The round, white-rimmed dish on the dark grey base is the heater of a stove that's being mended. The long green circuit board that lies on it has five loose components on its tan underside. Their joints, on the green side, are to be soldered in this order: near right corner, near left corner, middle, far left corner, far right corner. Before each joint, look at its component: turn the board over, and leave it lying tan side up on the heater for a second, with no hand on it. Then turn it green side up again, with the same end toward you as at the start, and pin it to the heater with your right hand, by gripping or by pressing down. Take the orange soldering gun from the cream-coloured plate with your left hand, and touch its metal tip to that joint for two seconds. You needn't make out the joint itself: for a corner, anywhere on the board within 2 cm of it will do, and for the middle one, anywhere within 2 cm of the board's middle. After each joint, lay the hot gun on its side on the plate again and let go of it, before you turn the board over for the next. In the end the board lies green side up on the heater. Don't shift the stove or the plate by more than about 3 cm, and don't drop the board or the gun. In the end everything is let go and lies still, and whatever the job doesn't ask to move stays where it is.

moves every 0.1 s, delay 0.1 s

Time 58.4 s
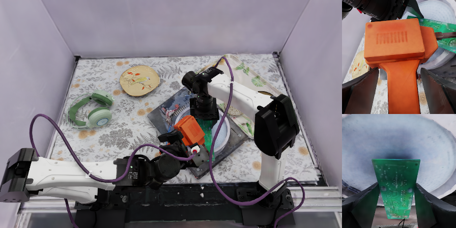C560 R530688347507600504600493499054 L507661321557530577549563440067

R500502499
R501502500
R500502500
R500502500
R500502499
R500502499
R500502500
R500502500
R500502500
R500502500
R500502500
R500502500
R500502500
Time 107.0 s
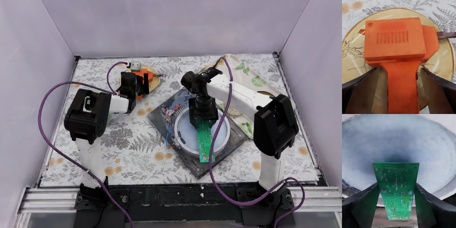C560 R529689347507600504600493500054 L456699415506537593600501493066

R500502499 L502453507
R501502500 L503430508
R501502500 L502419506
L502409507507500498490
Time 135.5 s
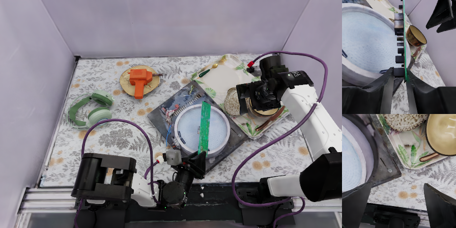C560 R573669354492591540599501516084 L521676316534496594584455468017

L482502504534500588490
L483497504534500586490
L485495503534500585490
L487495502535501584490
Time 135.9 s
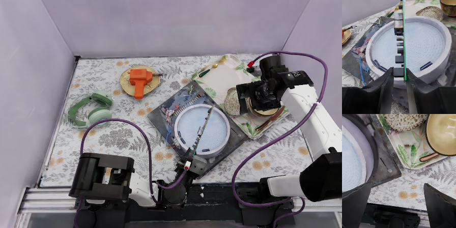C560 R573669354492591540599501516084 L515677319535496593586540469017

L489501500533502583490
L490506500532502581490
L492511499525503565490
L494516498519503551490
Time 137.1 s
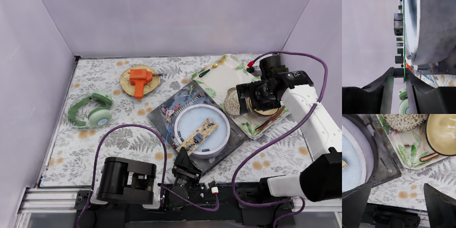C560 R573669354492591540599501516084 L510685320539501592502600498017

L501506496
L501506496
L501506497
L501505498
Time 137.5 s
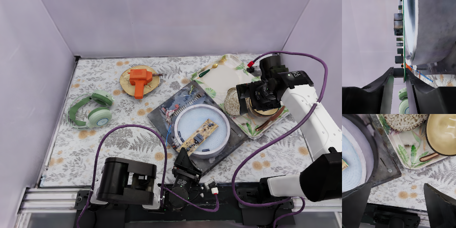C560 R573669354492591540599501516084 L511686319540502592502600497017

L500503499
hold
hold
hold
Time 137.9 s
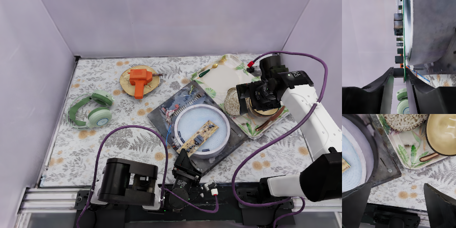C560 R573669354492591540599501516084 L511687319540502591503600496017

hold
L500499500500500500536
L500499500500500500536
L500499500500500500533
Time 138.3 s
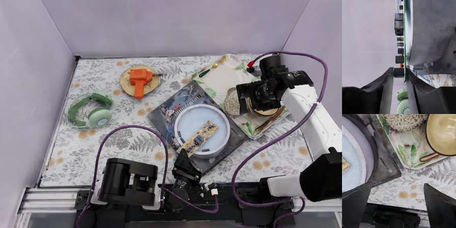C560 R573669354492591540599501516084 L511687319540502591503600496049

hold
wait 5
L498499498
L497499495
L493499489501499500500
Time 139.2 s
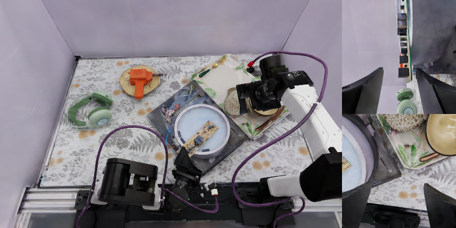C560 R573669354492591540599501516084 L511687319541502591502600496052

L490498485
L487498485501496498500
L485497487501495498500
L486496492501494497500
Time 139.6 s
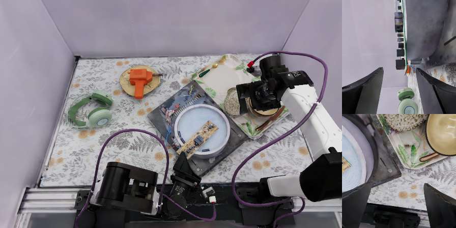C560 R573669354492591540599501516084 L509688313543502590501600497052

L487496495500494497500
L490496499500495497500
L493497500500496498500
L494497501500496498500
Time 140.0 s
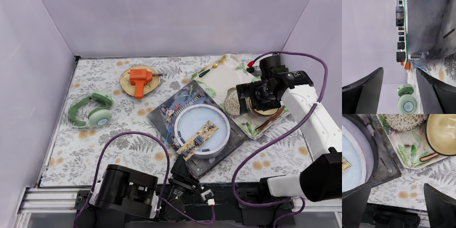C560 R573669354492591540599501516084 L508688312541502591501600498052

L495496501500497498500
L495496501500497498500
L496497501500497498500
L496497501500498498500
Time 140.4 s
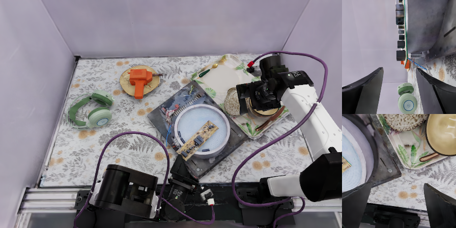C560 R573669354492591540599501516084 L507687312540501592501600498052

L498497501
L499497500
L500498500
hold
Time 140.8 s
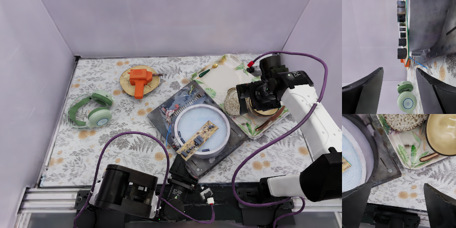C560 R573669354492591540599501516084 L506687312538501592503600498052

hold
hold
hold
L503501503
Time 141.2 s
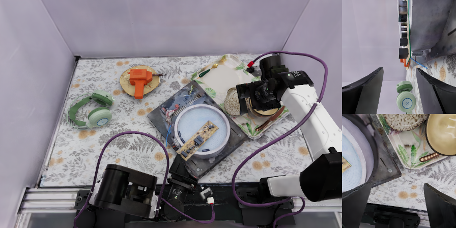C560 R573669354492591540599501516084 L506687312538501592504600498052

L504502505500502501500
L508503511499504501500
L513504515499506502500
L514505518499506502500
L514506517498507502500
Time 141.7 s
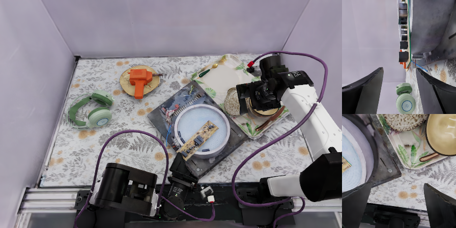C560 R573669354492591540599501516084 L507687315540501592504600497052

L513506511499507503500
L512506508499506503500
L509505505499505502500
L507505504499503502500
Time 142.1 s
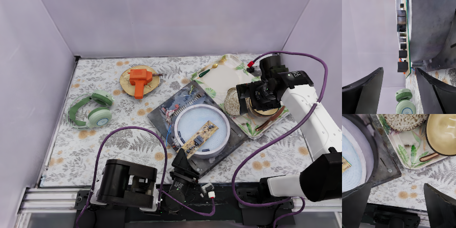C560 R573669354492591540599501516084 L510687318543502590503600496052

L505504503499502502500
L504504503
L504504503
L504503503
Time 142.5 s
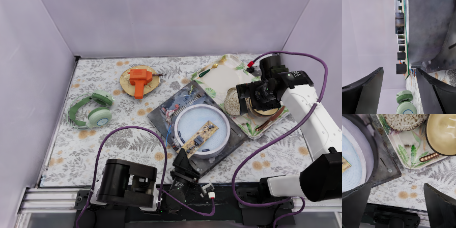C560 R573669354492591540599501516084 L510688318544503590501600496052

L504502502
L503501501
L503500500
L502499500
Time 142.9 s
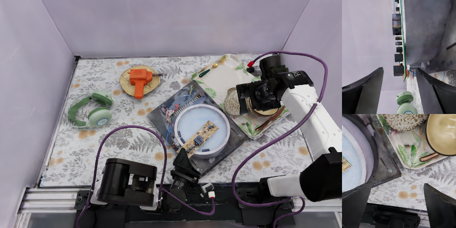C560 R573669354492591540599501516084 L510689318545504589500600495052

L502499500
L501498500
hold
hold
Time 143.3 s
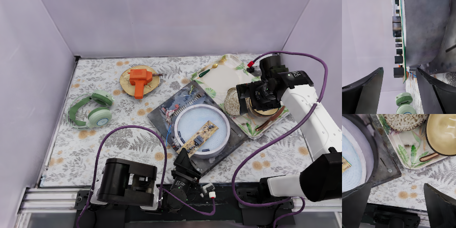C560 R573669354492591540599501516084 L511689318546504589501600495052

hold
L500500500500500500460
L500500500500500500460
L500499500500500500460
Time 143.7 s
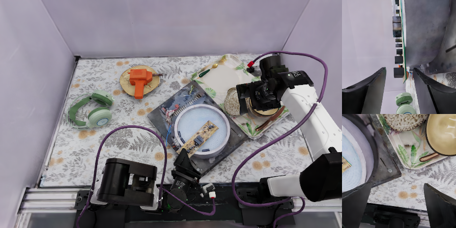C560 R573669354492591540599501516084 L511688318545504589502600495017

L499501500500500500483
L500501500500500500483
L500501500500501500483
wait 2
L499495500501500500490
L499488500502500500490
L501478500500500492490
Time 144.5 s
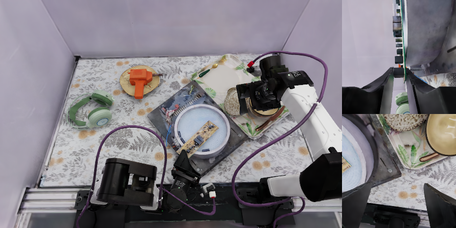C560 R573669354492591540599501516084 L511688318545504589502600495017

L503467499498499484490
L507467498489498464490
L511472497480497448490
L516483495472497434490
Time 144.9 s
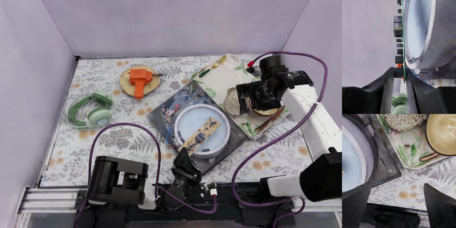C560 R573669354492591540599501516084 L513679318545498589526596488017

L516491494468496427490
L516497494465496423490
L517500494464496420490
L518498494465497418490
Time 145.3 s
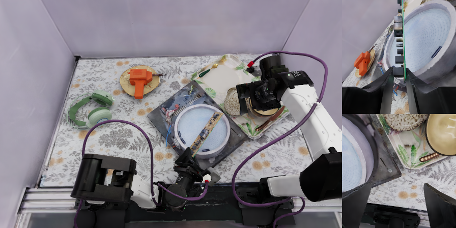C560 R573669354492591540599501516084 L517677317542497591579551466017

L519496494465496415490
L519495495465496414490
L519493495466496412490
L519493495466496412490
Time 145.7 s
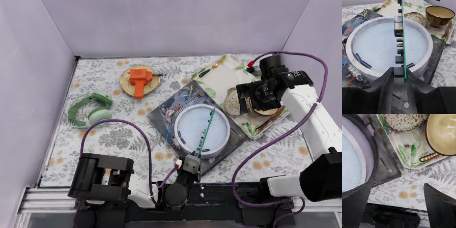C560 R573669354492591540599501516084 L521677315537497593589471464017

L519496495467496412490
L518502496468497415490
L518505496469497416490
L514510496474497431490
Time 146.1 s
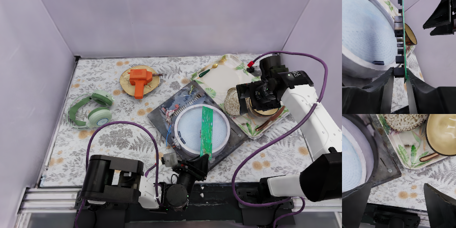C560 R573669354492591540599501516084 L526679314533499594540410485017

L510512497479497444490
L504514498486497464490
L501516499490497479490
L499516498494498490490
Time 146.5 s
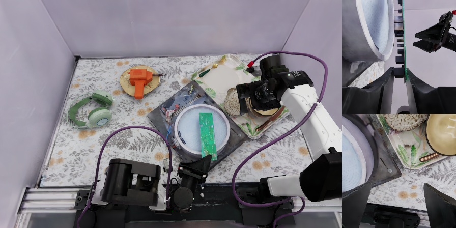C560 R573669354492591540599501516084 L529684314531502595498400502017

L499514498496498495490
L500513498
L500512498
L500510498500499503490
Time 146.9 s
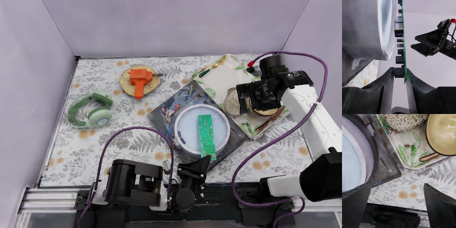C560 R573669354492591540599501516084 L529685314531503595491401506017

L500509498501499504490
L500509498501499504490
L500508498501499504490
L499506498501499504490
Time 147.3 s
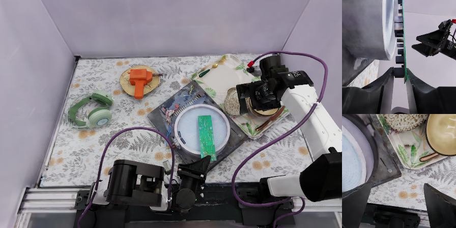C560 R573669354492591540599501516084 L529687314531504595492401506017

L499502498
L500501498
hold
hold
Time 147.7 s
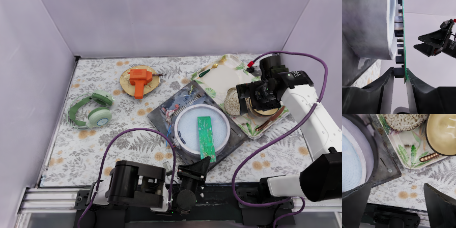C560 R573669354492591540599501516084 L529687314530503595493400506017

hold
hold
hold
L500501500500500500540
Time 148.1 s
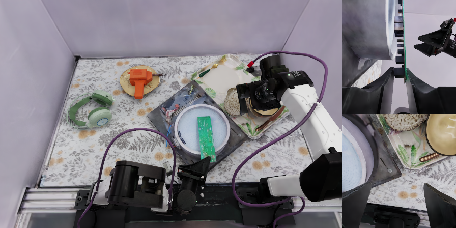C560 R573669354492591540599501516084 L529687314530503595494400505017

L500501500500500500540
L500501500500500500540
L500500500500500500527
L500500500500500500523
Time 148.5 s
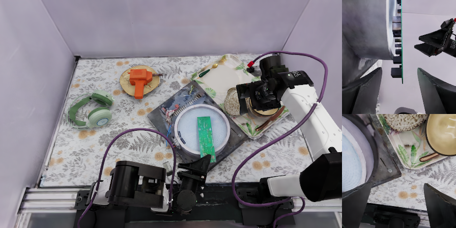C560 R573669354492591540599501516084 L529687314530503595494400505064

L500500500500500500515
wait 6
L500500497
L501500493500501500500
L501500487500502500500
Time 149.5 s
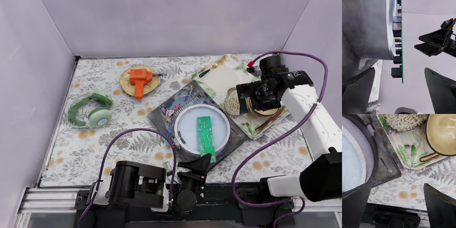C560 R573669354492591540599501516084 L529687313530503595494400505079

L502500483500503500500
L502500482500503500500
L501500484500503500500
L500500489
